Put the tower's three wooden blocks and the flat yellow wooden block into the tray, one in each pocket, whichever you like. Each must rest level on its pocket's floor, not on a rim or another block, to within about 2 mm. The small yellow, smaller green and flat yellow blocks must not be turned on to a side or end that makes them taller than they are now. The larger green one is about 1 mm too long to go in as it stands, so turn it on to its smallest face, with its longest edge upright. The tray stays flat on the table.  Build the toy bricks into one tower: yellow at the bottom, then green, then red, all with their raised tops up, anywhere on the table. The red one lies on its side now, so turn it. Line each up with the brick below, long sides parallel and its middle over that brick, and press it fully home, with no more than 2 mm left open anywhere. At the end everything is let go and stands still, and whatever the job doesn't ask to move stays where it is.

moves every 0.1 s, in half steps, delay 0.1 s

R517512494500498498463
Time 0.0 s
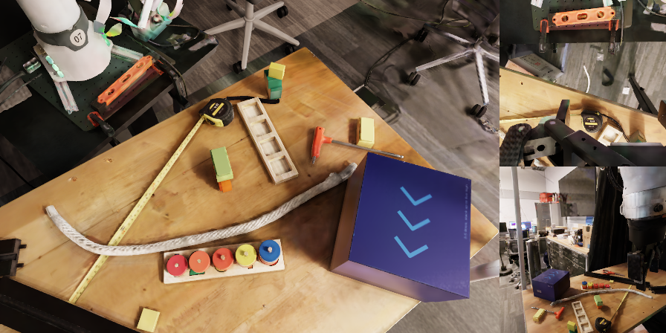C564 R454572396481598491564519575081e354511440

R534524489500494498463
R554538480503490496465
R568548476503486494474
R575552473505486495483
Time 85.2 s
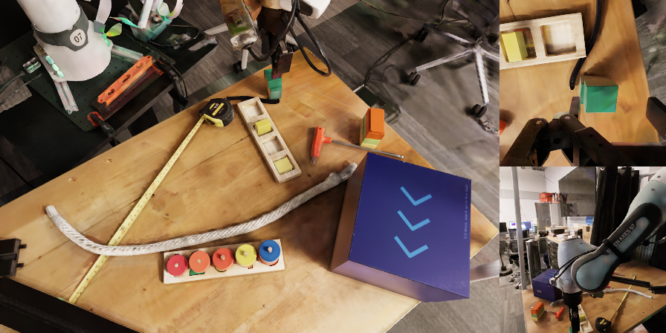C564 R509634376498600503472496596063e410505391

R512510490493502495500
R512508490493502495500
R514506488493502495500
R514504488493502495500
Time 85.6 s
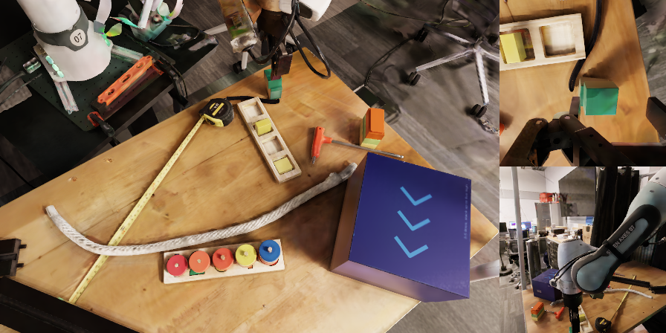C564 R509635376497600503472496596063e411506390

R514504488493502495500
R511502492495502495500
R507502495
hold
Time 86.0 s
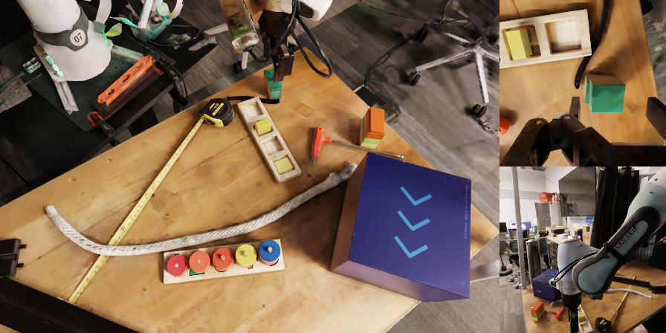C564 R510635375499600501473499596063e411506390

hold
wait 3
R496504501
R496506499
R496512499
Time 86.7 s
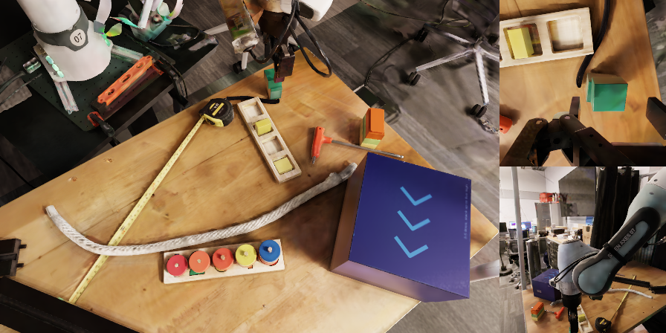C564 R510636375500600500473500596063e411506389

R498516500
R500518500
R500518502
R502514500
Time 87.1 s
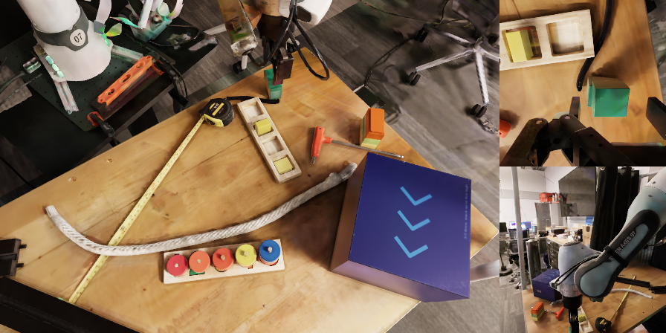C564 R510637374500600500473500596063e412506389

R502512500
R502508500
R502506500
hold
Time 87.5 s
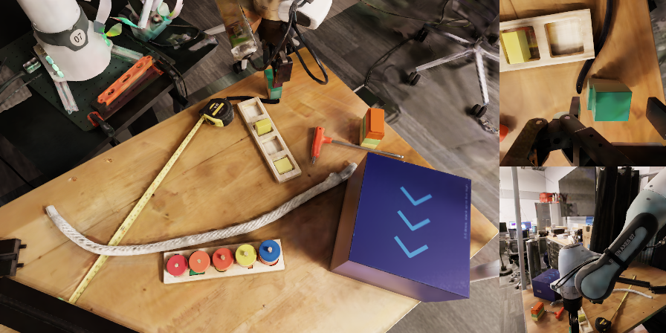C564 R510639374500600500473500596063e413507387

hold
hold
hold
R500498500498500500460
R500498500498500500460
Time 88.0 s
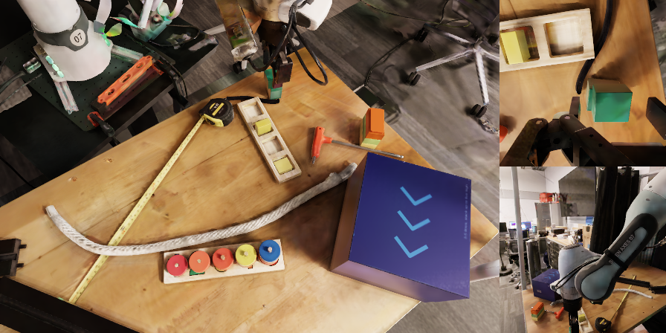C564 R510640374500600500473500596062e413507387

R500498500500500500460
R500500500500500500460
R500500498500500500460
R500498500500500500466
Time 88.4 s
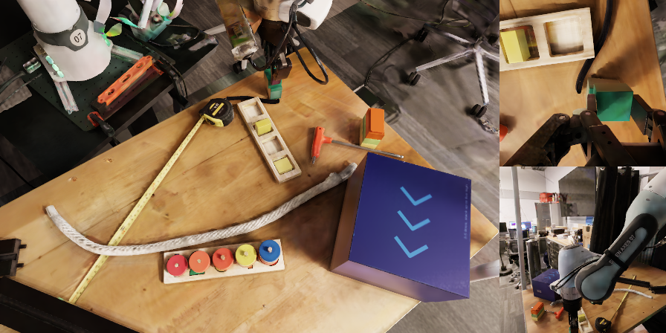C564 R510640375500600500473500596034e413507387

R500500500500500500467
R500500500500500500467
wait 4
R498482498
R498464498
R487450482500496500490
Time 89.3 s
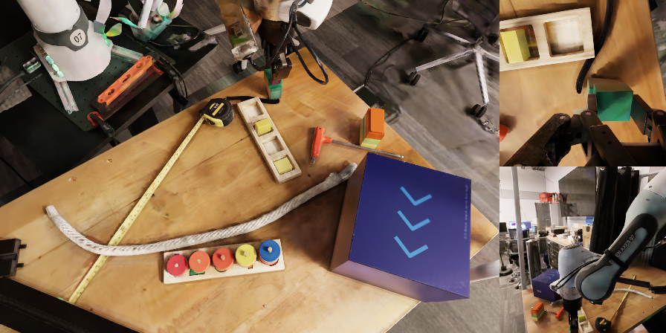C564 R510640375500600500473500596033e413507387

R474438468500492500490
R457450451500486502490
R442468441499484504490
R436492444499482506490
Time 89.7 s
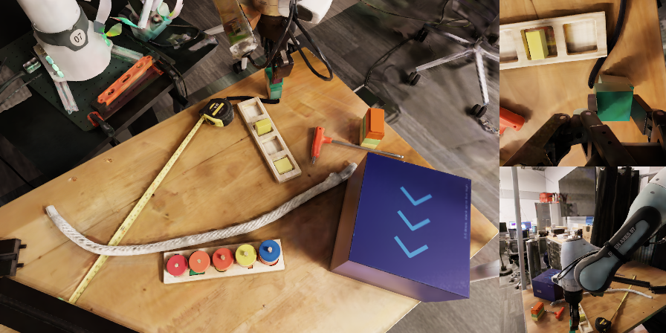C564 R510634369502600499471502596033e410505391

R435508450501482506490
R450508468501486504490
R461514476502488502490
R470518481502488500490
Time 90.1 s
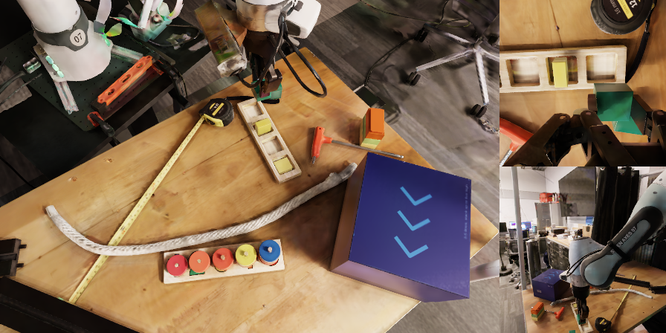C564 R503635361500600498464502593033e408505391

R476516486502490500490
R481520489500490500490
R489522492500492500490
R493522495500492500490
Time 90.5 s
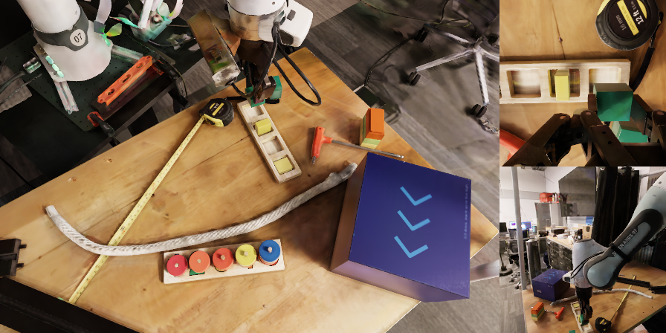C564 R500637360500600499462501592033e408505391

R496524497
R498524500
R500520500
R500518502
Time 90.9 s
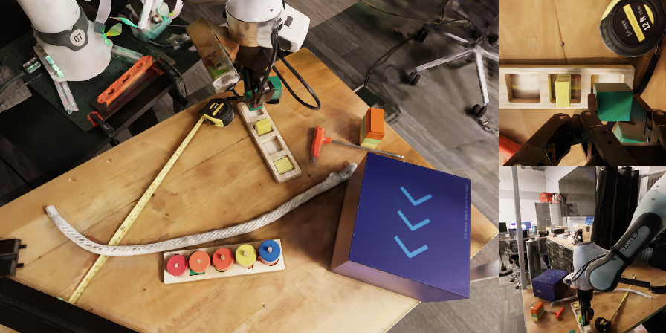C564 R499640359500600498459502591033e408505389

R500516502
R502514502
R501512504
R501510504
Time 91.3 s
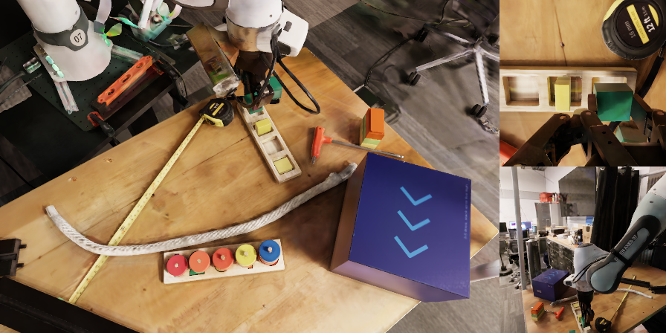C564 R499642358500600498459501591033e409506387

R501506504
R500506502
R500504502
R500504502
R500504502
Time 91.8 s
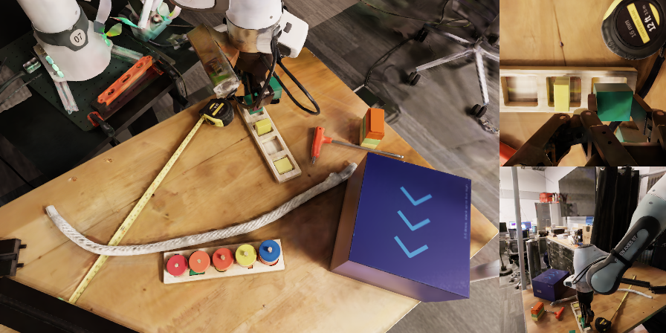C564 R499643359500600498459501591033e409506386

hold
hold
hold
hold
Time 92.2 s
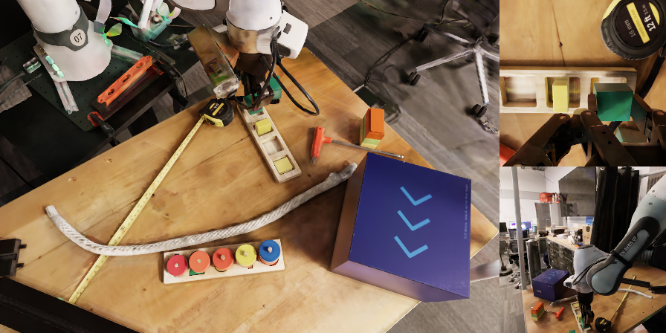C564 R499643359500600499459501591033e409506386

hold
R500502500501502504490
R500506500501504508490
R500508500501502508490
R500508498502502510490
R500504498503502508490
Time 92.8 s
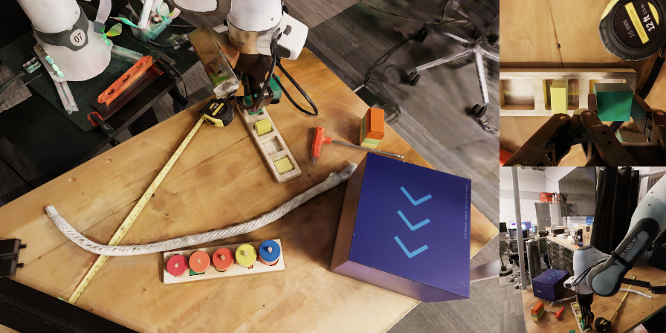C564 R499644359499600498460501591033e410507385

R503502496501502508490
R503502496501500506490
hold
R501500496
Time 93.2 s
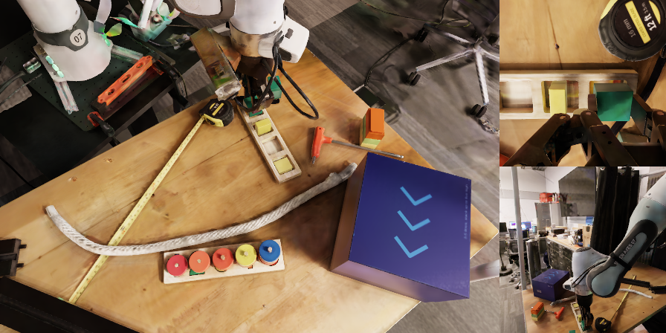C564 R499646359497600498460501592033e411508384

R501500496
R501500496
R501498496
R503498496
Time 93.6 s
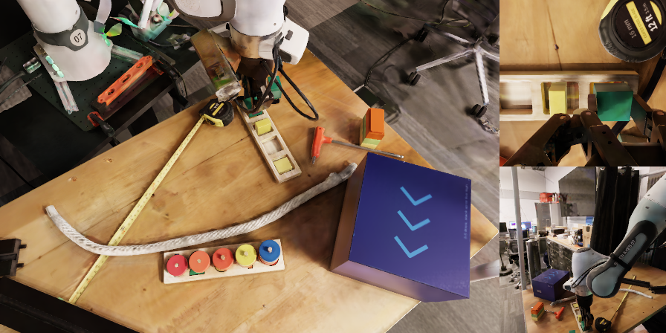C564 R499646359497600498460500592033e411508383

R503496496
R503496496
R501496496
hold
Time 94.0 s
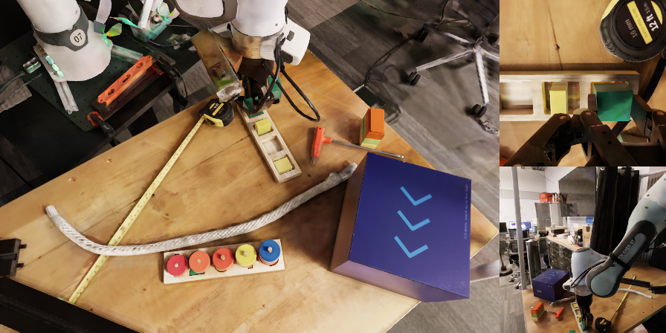C564 R499646359496600499460500592033e411508383

hold
hold
hold
hold
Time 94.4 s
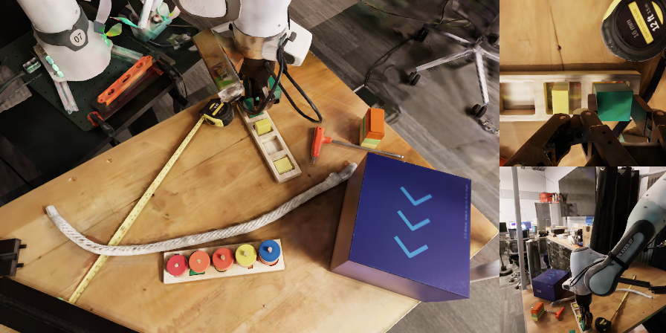C564 R499646359495600499460499592033e411508383

hold
R500506502
R500512502
R500516502
R500518502
R502516500
R504512501
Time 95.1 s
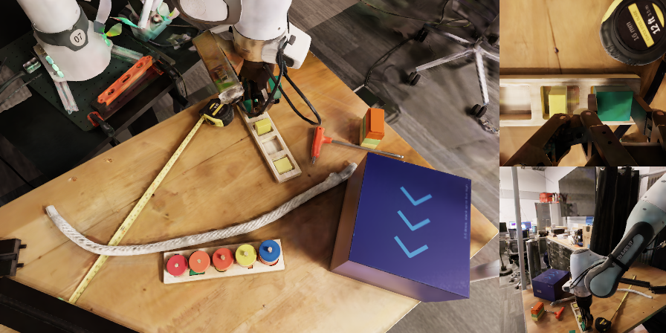C564 R498648359494600499460499591033e412509382

R506510501500502498523
R506510501500502498523
R504508501500502498523
R504506501500500498517
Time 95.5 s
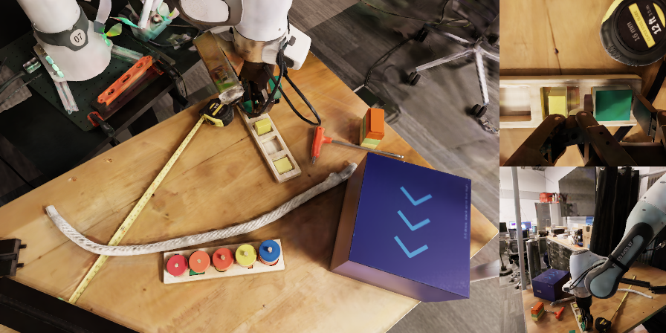C564 R498648359493600498460499592044e412509381

R506480501501500496508
R508456501
R505442505497488504500
R499434508494474513500
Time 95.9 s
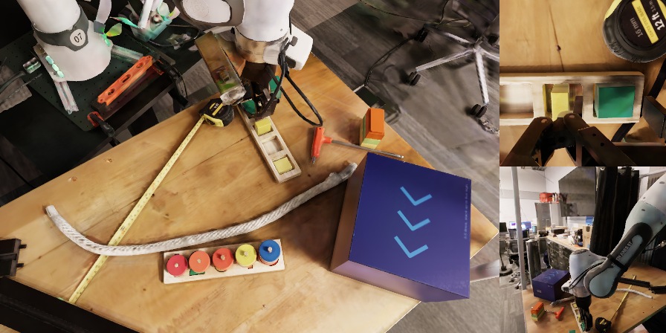C564 R500647359494600498460499592057e413509381

R494434513489462523500
R493436517484456524500
R497444520482452526500
R496450524480450525500
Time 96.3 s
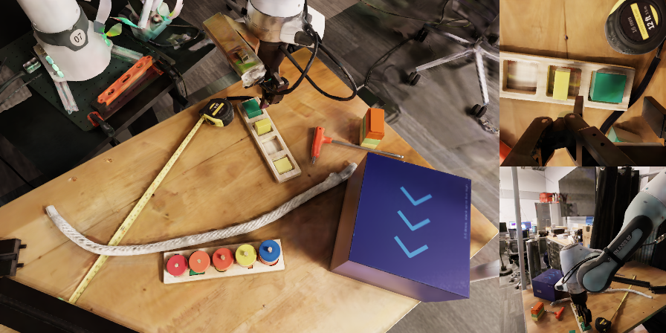C564 R501640360485599491446499584056e413508385

R498456526478450525500
R500460528478450525500
R502464531476450523500
R505468533476450523500
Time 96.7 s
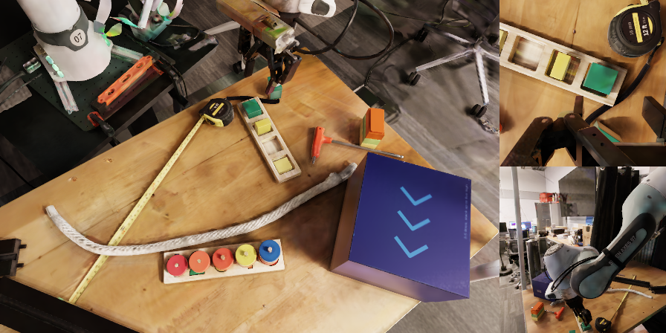C564 R502635364478595478430501571056e415508388

R505474533477450521500
R507480535477450521500
R507486537475450519500
R507490537475450519500
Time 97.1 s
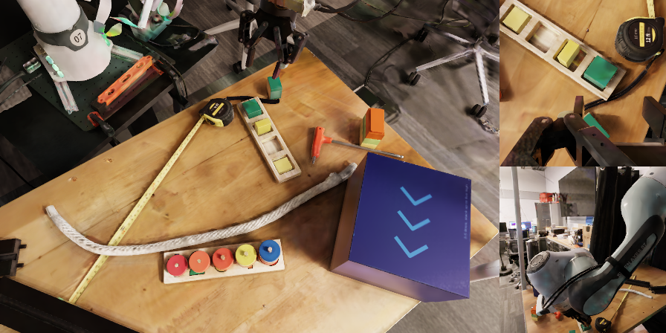C564 R504631369478587456413503549056e418508392

R506494539475452519500
R502498541473452516500
R502500541474452514500
R500502540472452512500
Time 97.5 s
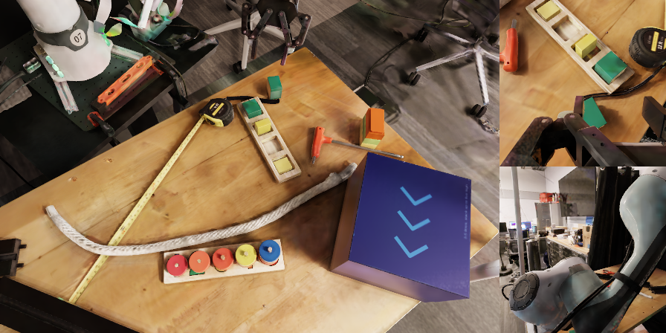C564 R508630375485578439404503527056e421509395

R500504540470452510500
R500508538469454507500
R499518532469454506500
R498528524469456504500
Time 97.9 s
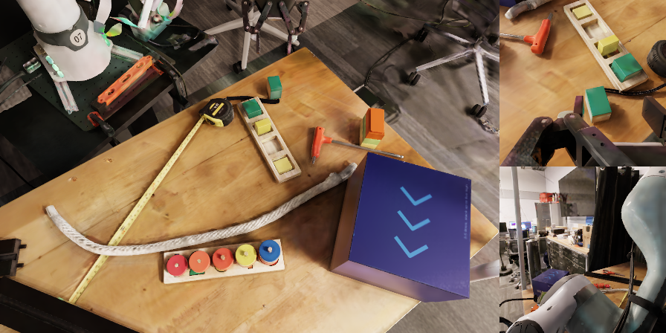C564 R510630380498569427400502505056e423509398

R493534509477466503500
R486534496484478502500
R486530488490486502500
R486524486493494503500
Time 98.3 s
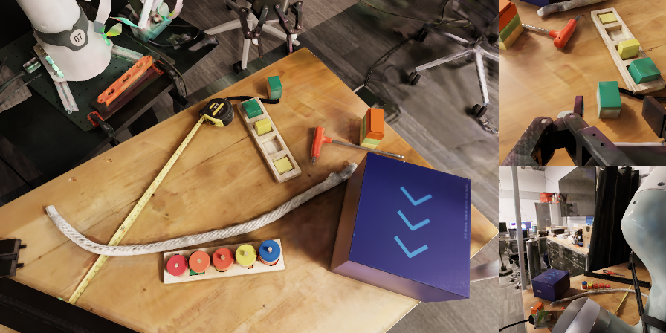C564 R512633383514558420401502485056e426511399

R485522490
R485518494
R484516498
R486516498
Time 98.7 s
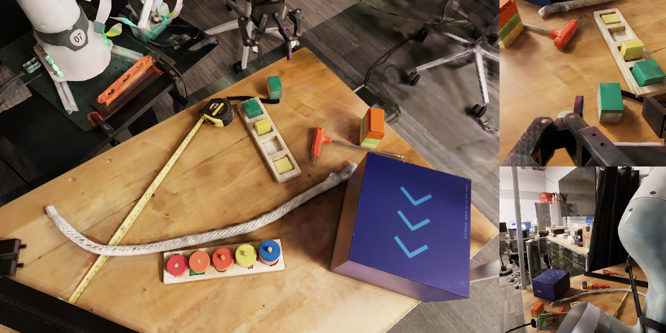C564 R513636380516556419402501482056e428512398

R486514498
R486512498
R486510500
R488506500
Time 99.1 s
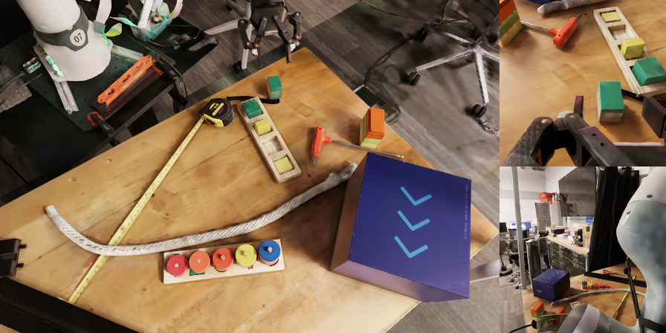C564 R512638380516556419402501482056e429513397

R488506502
R488504502
R488504502
R488504500
R488504500
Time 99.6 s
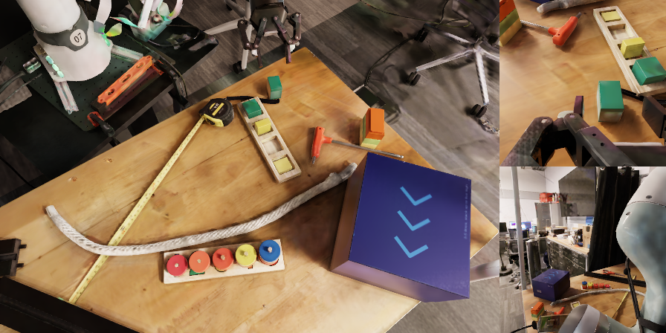C564 R512638380516556419402501482056e429513397

R490502501
R492500501
R496498499
hold
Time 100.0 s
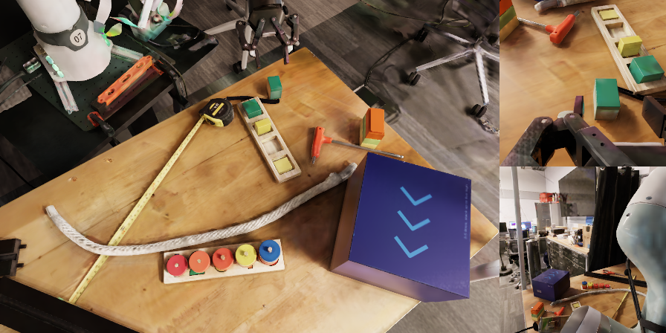C564 R511639380515556418402500482056e429513397

hold
hold
hold
hold
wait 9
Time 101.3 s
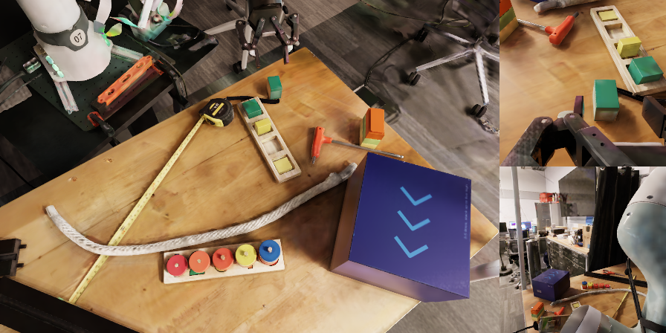C564 R511638380515556418402500482056e429513397

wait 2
R500510498
R501516494
R502530488
R505540482
R509548481
R515554484
